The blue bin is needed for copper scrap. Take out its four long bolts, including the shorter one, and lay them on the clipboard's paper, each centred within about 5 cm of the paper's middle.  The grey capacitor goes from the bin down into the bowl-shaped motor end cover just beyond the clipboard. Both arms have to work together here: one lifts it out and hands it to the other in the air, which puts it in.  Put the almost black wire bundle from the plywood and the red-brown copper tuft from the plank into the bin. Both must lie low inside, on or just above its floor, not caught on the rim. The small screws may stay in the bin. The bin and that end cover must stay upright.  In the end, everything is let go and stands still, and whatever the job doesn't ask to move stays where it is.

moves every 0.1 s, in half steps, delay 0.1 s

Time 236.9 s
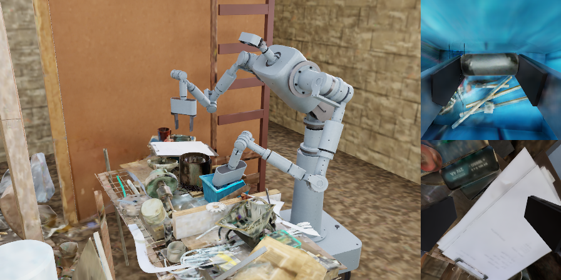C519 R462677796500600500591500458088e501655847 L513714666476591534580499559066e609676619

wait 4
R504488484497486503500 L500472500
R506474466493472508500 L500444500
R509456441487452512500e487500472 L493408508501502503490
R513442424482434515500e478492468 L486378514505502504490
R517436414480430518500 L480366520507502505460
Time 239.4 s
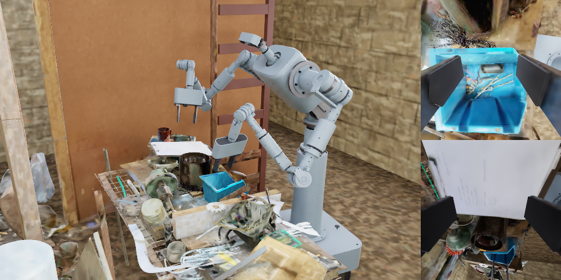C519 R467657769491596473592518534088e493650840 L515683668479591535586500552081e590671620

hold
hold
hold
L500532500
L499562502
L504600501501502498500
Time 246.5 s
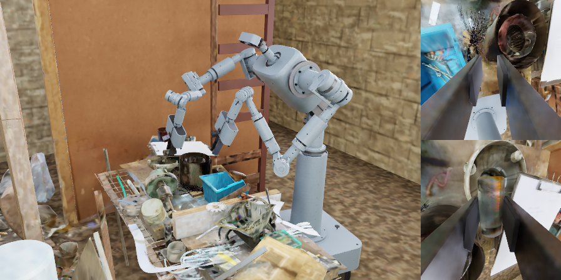C519 R448680711474589536462456581026e484614769 L505667681463591518468470590018e579668651

R477548517 L550534450507430469500e504502495
R485528512 L550534452507430469500e500502477
R498508506 L548534451505430470500
L534534466505444476500
L523534479504458482500e509506486
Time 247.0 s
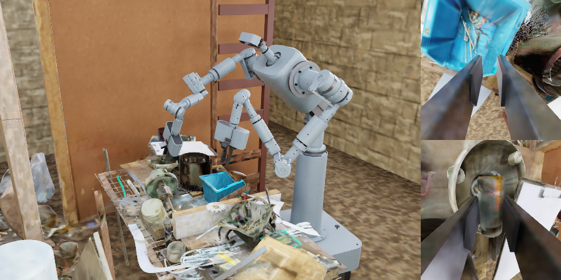C519 R444687713472587540464451580026e487615766 L518676668483598505414483549018e580668651

L516540487503468486500e514510480
L508548490502476490500
L504528495502488494500
L504508500e502502490
Le498500489
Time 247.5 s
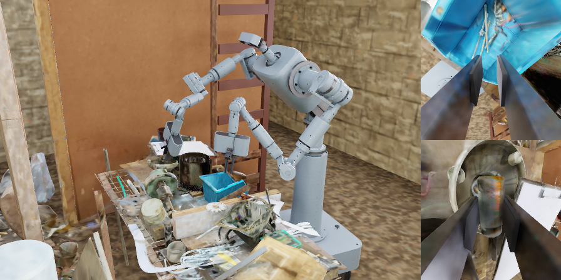C519 R444687713472587540464451580026e487615766 L521686665493600506404491527018e584670649

hold
hold
hold
R492518510 L498530499
R482538521502502501490 L497560501
R479552528 L502596501
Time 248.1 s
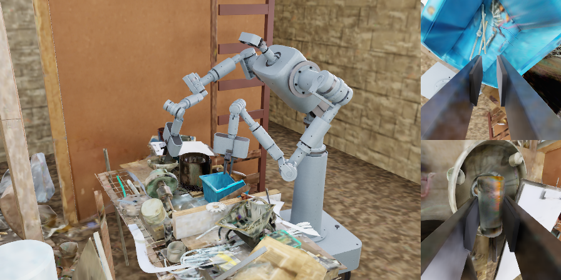C519 R442690715471587541465451580026e487616767 L520691665491599506404490527018e588672645

R481558529 L502620501e560524435
R487544523 L507598498e541514430
R492526516 L507566492
R493522512 L503546497
R493522512 L503534499e503498456
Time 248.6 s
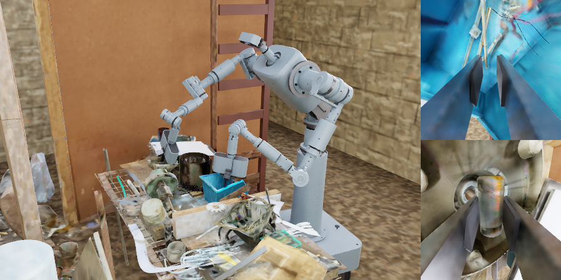C519 R438701720472587541465451580026e487620770 L520713665492599505404490527018e598676635

R495512507503500499514 L502516501500498500482e496496460
R499502502503500499509 L500502494497500501482
hold
hold
hold
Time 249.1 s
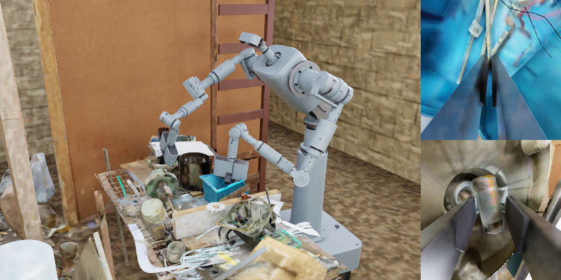C519 R438703722472586542465450579036e487620770 L521716665492600505404491527005e598675631

hold
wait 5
R509476488 L499472502500500500505
R515452476 L499442504
R523426460 L495402509504510508500e453482478
R532406452 L494374511508522514500e447476470
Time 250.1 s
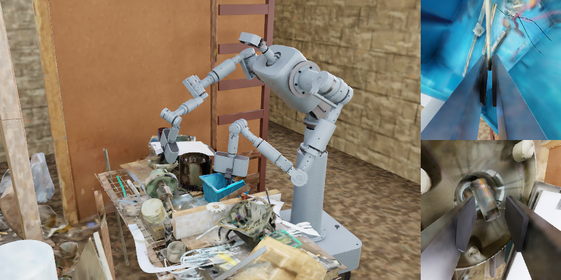C519 R440693717472586543465449579036e486617769 L521704667491599507405489530005e593674631

R523408477 L485370518510528519500
R514416507 L480372531511528523500
R500424558 L466412569509528521500
R489424598 L448448602510528519500
R483434622494502498504 L442466622510528519500e461484560
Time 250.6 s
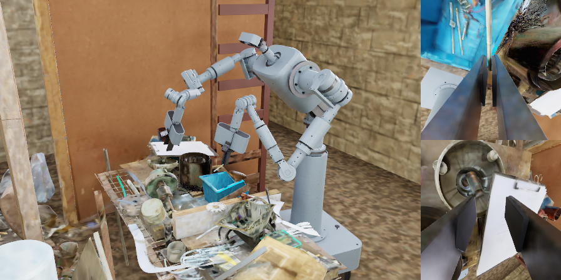C519 R444670725471586542465449579036e479612779 L513677681477595520420469551005e579668633

R483446626491504497500 L441478625509526516500e465484560
R485462633484506492512 L442486628509524516500
R486474638475506487511 L441490625507524515500
R484478641476508485514 L442496623507526515500
R484482641478508485511 L441498625507524515500
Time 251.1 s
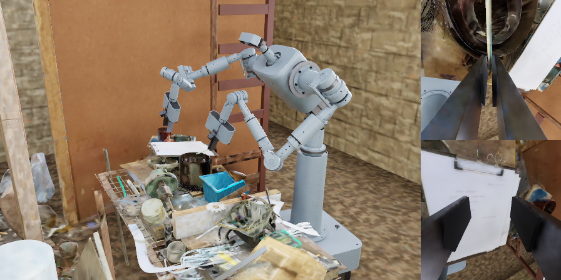C519 R441659760482595527464468588059e470614819 L497673716468588535441453565005e569662646

R487482640476508485514 L441504625508522514500
R488482643476508485511 L441508625508522514500e457466529
R487482640478508485513 L442514623506522513500e457462529
R488482636477508487511 L441516621505522515500
R492486604484508490507 L445528620506520513500
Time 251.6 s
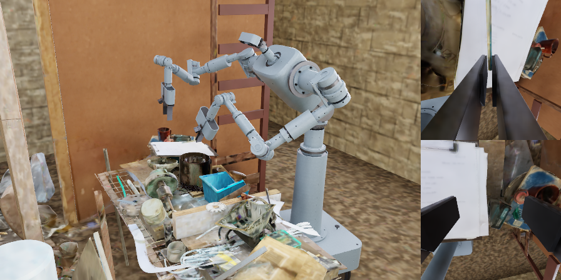C519 R438654796497600504466495594083e476613857 L480676750465580549463441571005e559653655

R493492576490506492505e534492564 L448538619505518510500
R498496535495502496500 L461552588502510505500
R500500511 L476562559
L484550526
L490538498
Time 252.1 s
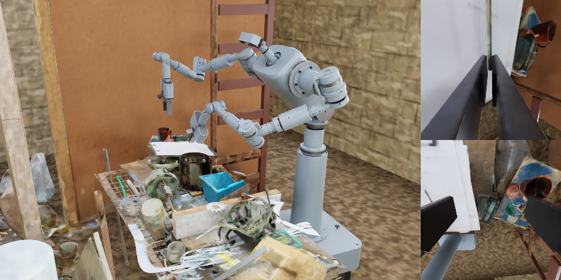C519 R437653806501600500469500595088e482612870 L471689772466577554472437573005e550643661

L494518498497500501514
L499504497497500501507
hold
hold
hold
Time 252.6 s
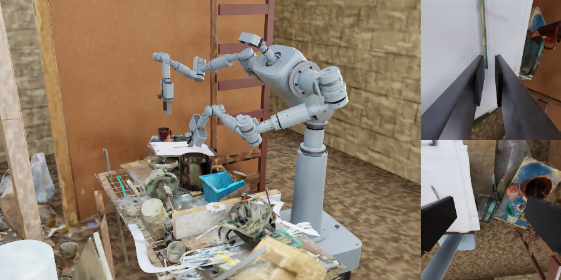C519 R437653806501600500469500595088e482612870 L470692772466577553472438573013e547640659

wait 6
L504474495
L509450486
L522434459498496499500e514522486
L534424436495494496500e522532480
L549450414492488493500
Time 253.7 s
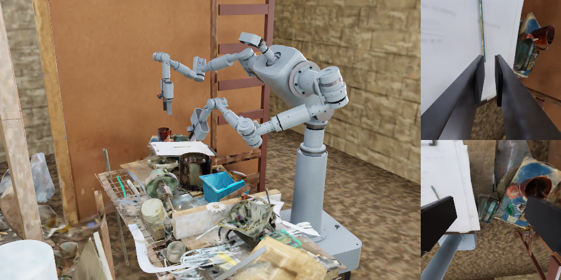C519 R437653806501600500469500595088e482612870 L476679764466580550470440574013e549643655

L556476393486482493500
L560488384482482491500e528538464
L559488385484482492500e535540474
L562492389486482491500
L563494387484482490500
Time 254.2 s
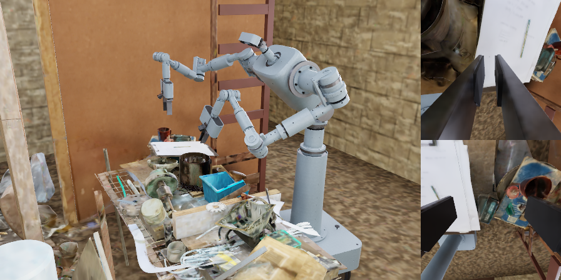C519 R437653806501600500469500595088e482612870 L492674732466589531452456576013e555651645

L561496386484482492504
L560498388486484493500e531528469
L561502386488486493500e540534468
L564502385489486494500
L564506385488486493500
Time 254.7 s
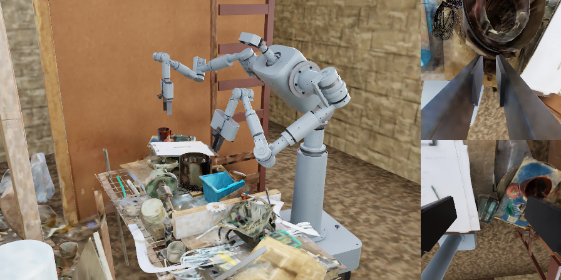C519 R437653806501600500469500595088e482612870 L509674700469594513438470573016e563658634

L561510386488486493500
L561512386490486492500e554532464
L562512384488486491500e560534469
L553520407489488494500
L541526428491490495500
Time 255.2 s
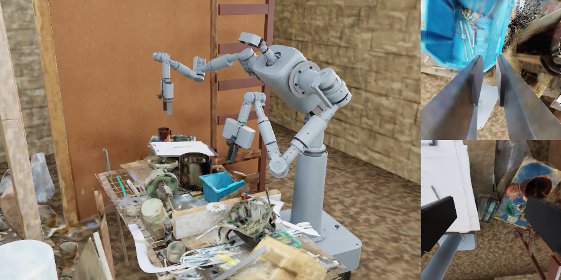C519 R437653806501600500469500595088e482612870 L525677670475597498427483566016e575664624

L525536456493492495500
L509546480494494498500e539520493
L505530491e526514505
L504510500
L503500499
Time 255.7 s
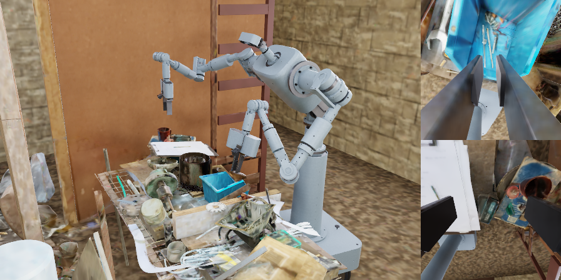C519 R437653806501600500469500595088e482612870 L529684664477597493424487563016e584668620

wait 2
L500522500497500501500
L500544500
L504576500495500502500
L504600500492500504500
L507598498
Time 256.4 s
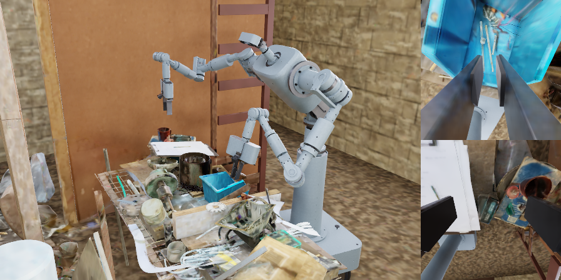C519 R437653806501600500469500595088e482612870 L528699664474596490425486564016e591670615

L508590496
L506564496
L505540498
L503528499
L501524498
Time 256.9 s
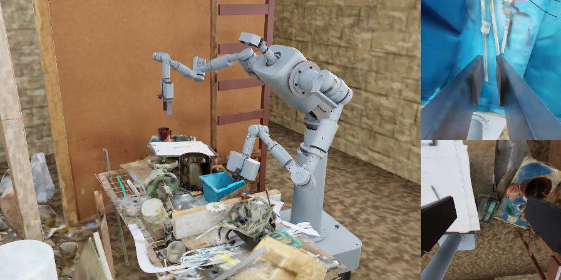C519 R437653806501600500469500595088e482612870 L529714664475596489425487565016e599672611

L502512501500500500484
L503502499500500500484
hold
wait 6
L499474502500500500505
L497448503
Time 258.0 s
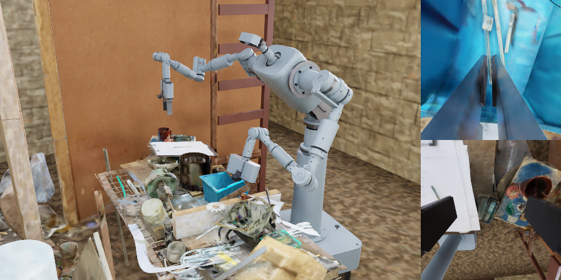C519 R437653806501600500469500595088e482612870 L529716664475596489425488565005e599672611

L490412505504504506500
L485386505509508512500
L479376511510512514500
L477374517512514515500
L461402548513514516500
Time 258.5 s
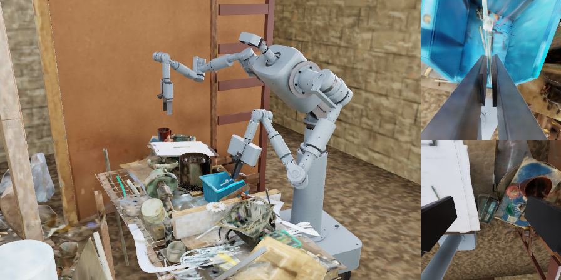C519 R437653806501600500469500595088e482612870 L527689666468595496430479568005e590669614

L448432577513514516500
L444458601512514515500
L438476611510512512500e455490564
L436484615509512512500e458488563
L438486616509512512500
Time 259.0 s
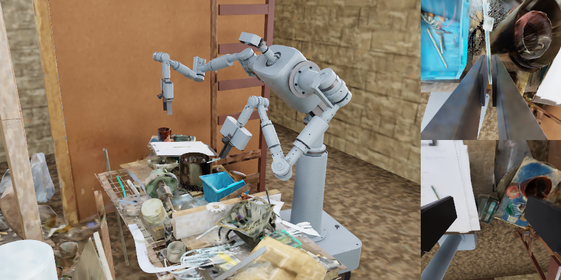C519 R437653806501600500469500595088e482612870 L510675692455588513444461573005e575665627

L439490614510512512500
L437494613510512512500
L439500614509512512500
L439502614507512511500
L439506614507510509500
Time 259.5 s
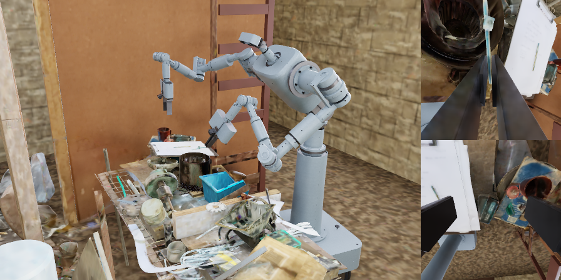C519 R437653806501600500469500595088e482612870 L493674724448581526457448574005e566661641

L439508614509510510500e468474546
L440512616509512510500e472474547
L438512609507510511500
L444528607505508508500
L448544602504506506500
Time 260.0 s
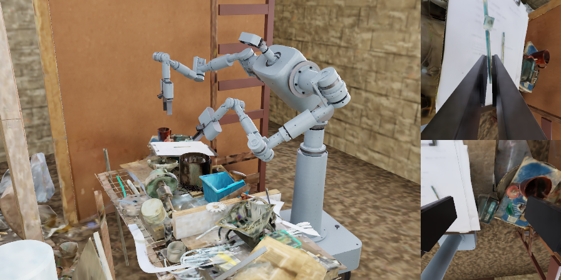C519 R437653806501600500469500595088e482612870 L477677752443574537469439573005e560655653

L466552575
L480556548
L493544525e508502520
L494532504e514510509
L498516499500500500514e513510505
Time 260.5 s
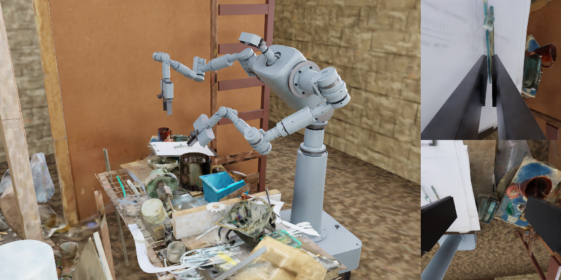C519 R437653806501600500469500595088e482612870 L469690767443572539472438573005e559652664

L500504500500500500508e511508506
hold
hold
hold
hold
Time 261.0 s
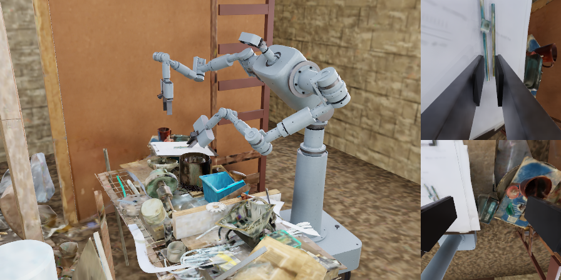C519 R437653806501600500469500595088e482612870 L469691767443572539472438573014e560653663

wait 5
L508474495
L517450489
L531434462496500499500
L547426436493498495500e498506471
L555450407486494491505e501510462
L560478388481492489505
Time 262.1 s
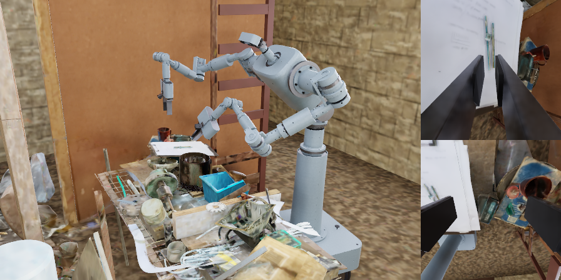C519 R437653806501600500469500595088e482612870 L480675753445577533467444576017e559653657

L562484382481494489507
L561488382481494489505
L559490381481492489505
L563494380481492487500
L563498380483494489500e505506440
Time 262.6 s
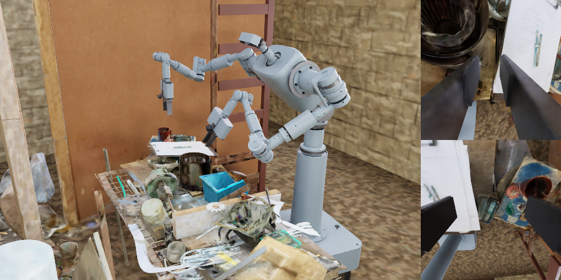C519 R437653806501600500469500595088e482612870 L498673720454588513456465583027e560656644

L562500382484496490500e511510436
L562504378484494490500
L561508380486494493500
L563510380486494493500
L563510380486494491500
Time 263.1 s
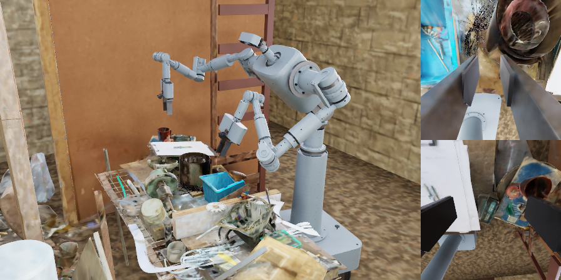C519 R437653806501600500469500595088e482612870 L515675687461592497449482584027e566660629

L554518400486496491500e547524458
L542524420488496493500e547524466
L525538454491496495500
L512548479493496495500
L506530489
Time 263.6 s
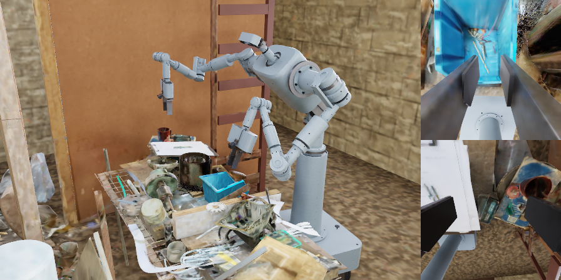C519 R437653806501600500469500595088e482612870 L525681669467594487446493584027e575664619

L503508497
hold
hold
L498530499503500499500
L498560499503498497500
L504598495
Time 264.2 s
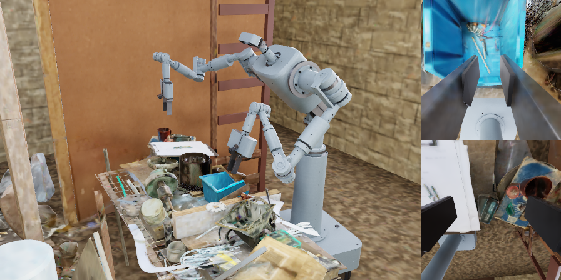C519 R437653806501600500469500595088e482612870 L525690669469594487445493583027e581666616

L503624497500498496500
L507600494e558522492
L506568496e548520503
L504548500
L503534499
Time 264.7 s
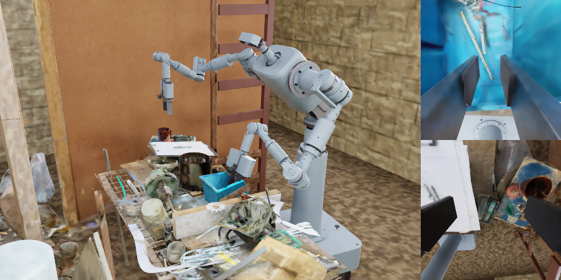C519 R437653806501600500469500595088e482612870 L525712668471595487444494582027e592670613

L503516499500500500490
L502504501500500500490
L500504500
L500506500
L500504500500500500492e510506508
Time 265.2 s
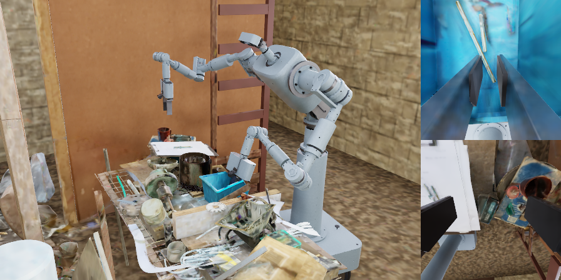C519 R437653806501600500469500595088e482612870 L525716668471595487444494583018e595671612

L500502500500500500492e510506508
L502502501500500500494
hold
hold
hold
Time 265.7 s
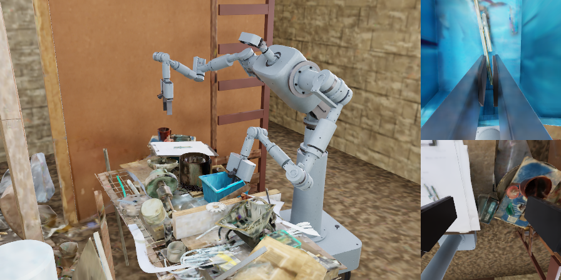C519 R437653806501600500469500595088e482612870 L525716668470594486444494582007e596671613

hold
L500500500500500500493
L500498500500500500493
L500500500500500500495
L500500500500500500495
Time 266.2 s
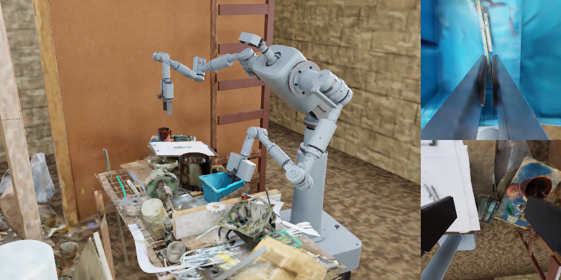C519 R437653806501600500469500595088e482612870 L525716668470594486444494582006e595671613

L500500500500500500495
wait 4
L499470502500500500505
L499442504
L496406500509502505500
L493376491513504511500
L489370496514504514500
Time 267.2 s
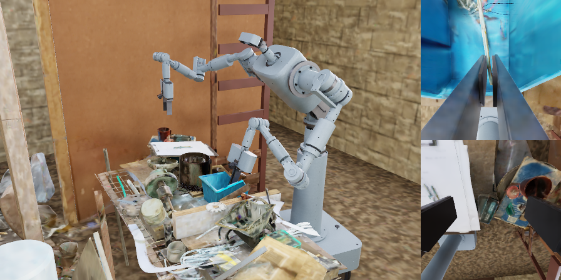C519 R437653806501600500469500595088e482612870 L525701668469595490445490583006e591670615

L485374507517506517500
L463408548517506517500
L449444588517504513500e442484543
L439464608515506512500e437478539
L432476616514506514500
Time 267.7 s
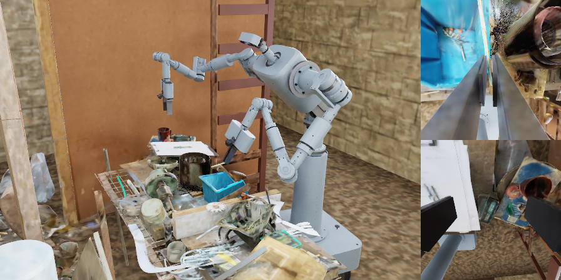C519 R437653806501600500469500595088e482612870 L516676680456590506451471582006e581668623

L434484621514506514500
L434488623514506514500
L434494621513506511500
L435498623513506511500e455474541
L434502623513504511500e456472537
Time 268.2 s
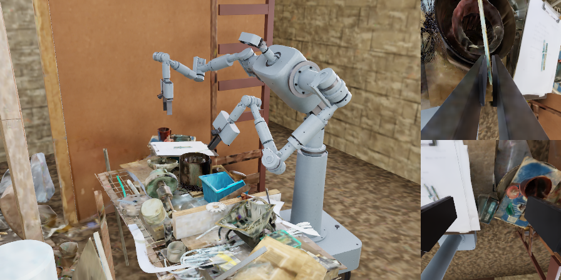C519 R437653806501600500469500595088e482612870 L496673717445581522461452579006e570663639

L433506618511504510500
L435510619511506510500
L434512621513506511500
L438526618511504510500
L441538613507504509500e485476563
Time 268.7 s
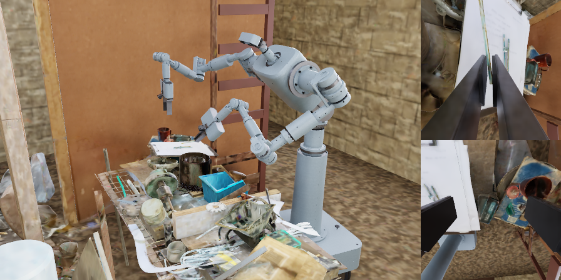C519 R437653806501600500469500595088e482612870 L477677750438571534470439574006e563658653

L459554583e491482552
L475562557
L487550529
L494536504
L498518499501498498514
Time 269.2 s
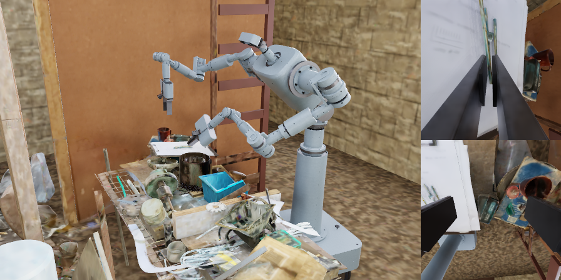C519 R437653806501600500469500595088e482612870 L470689763437569536473437573006e563655663

L500504500501498498508
hold
hold
hold
hold
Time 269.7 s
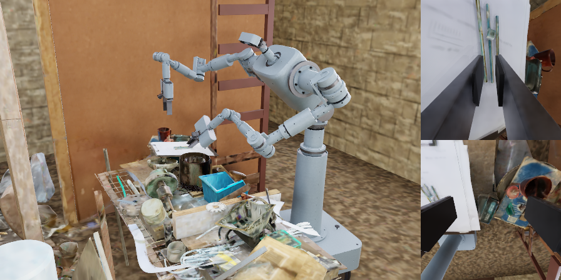C519 R437653806501600500469500595088e482612870 L470690763437569536472437573014e562655662

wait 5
L508476495
L517450489
L532434460494508498506
L545426436489514496506
L547452402482522491515
L550478382474530488514
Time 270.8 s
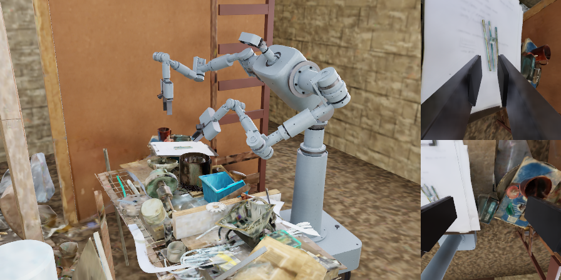C519 R437653806501600500469500595088e482612870 L481675750445575536478446581030e560654653

L548486370473530488517
L548488370475530487514e500500432
L547490372474530488517e508504443
L550494376475528487514
L551498372477526487505
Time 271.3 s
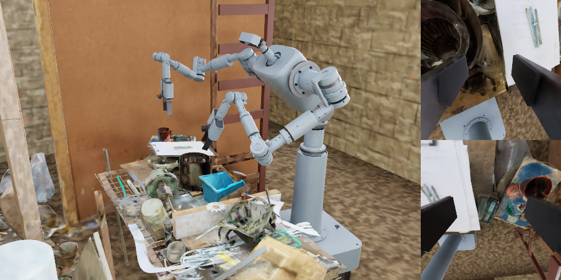C519 R437653806501600500469500595088e482612870 L496674715466590527499471596061e558653632

L549500373478524490500
L550506371478522490500e526508435
L549508373480520491500e535512440
L552512376483520489500
L551512372482522491500
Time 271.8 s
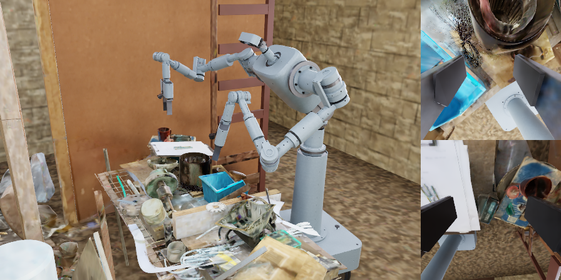C519 R437653806501600500469500595088e482612870 L508675684478596515517488598063e562652615

L542518392482518491500
L534524414484516492500e534506459
L521538448488514493500e532516482
L510550478491508495500
L505530491494504498500
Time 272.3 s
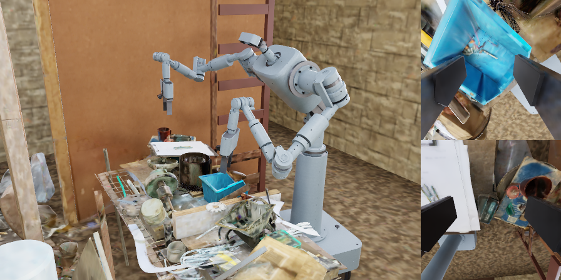C519 R437653806501600500469500595088e482612870 L517683662487599504533501594063e570653601

L503508497
hold
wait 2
L499530502
L499562502
L503598499501502498500
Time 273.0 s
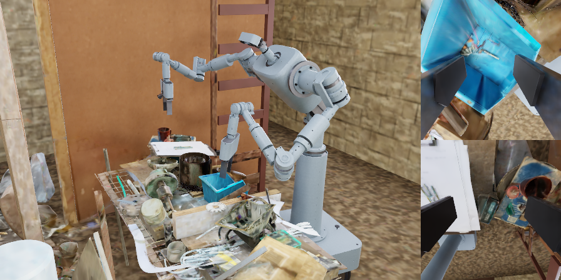C519 R437653806501600500469500595088e482612870 L517691662487599503534502594063e575656601

L502624501e571548509
L506602496e562548523
L509572499
L506548502
L504534500
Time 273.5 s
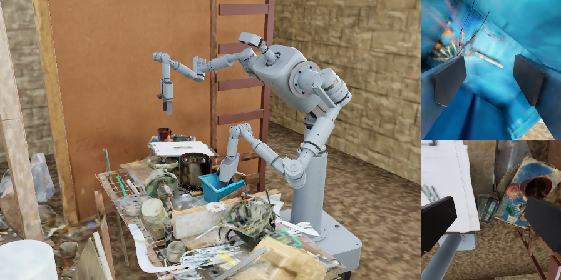C519 R437653806501600500469500595088e482612870 L517713662488599504534501594063e586663602

L501518498500500500484e519516518
L500504500500500500484e515514518
L501500503500500500495
hold
hold
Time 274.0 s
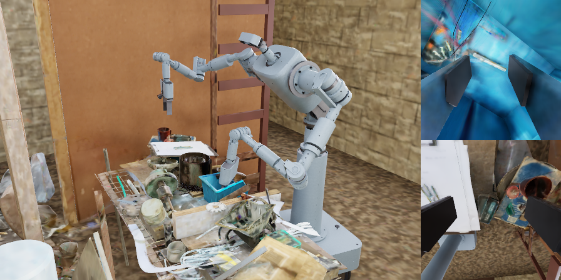C519 R437653806501600500469500595088e482612870 L517716661487599503534501594048e589665604

hold
L500500500500500500484
L500500500500500500484
L500500500500500500495
hold
hold
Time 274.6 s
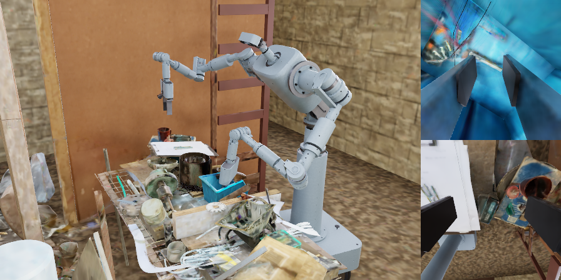C519 R437653806501600500469500595088e482612870 L517716661487599503534501594034e589665604

hold
L500500500500500500484
L500500500500500500484
L500500500500500500494
hold
hold
